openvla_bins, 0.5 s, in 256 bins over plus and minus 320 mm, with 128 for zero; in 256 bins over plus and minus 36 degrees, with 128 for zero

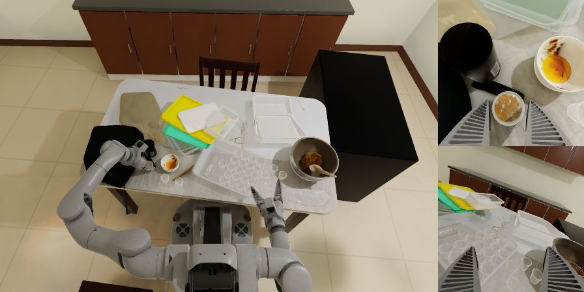R 218 183 1197, -5 -63 78, 94 -28 -17, 119. L -400 105 1433, 17 25 95, 82 49 -28, 65. Camera 1322, 3 -52 -85

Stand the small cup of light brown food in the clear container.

128 128 128 128 128 128 253 128 128 129 128 128 128 109
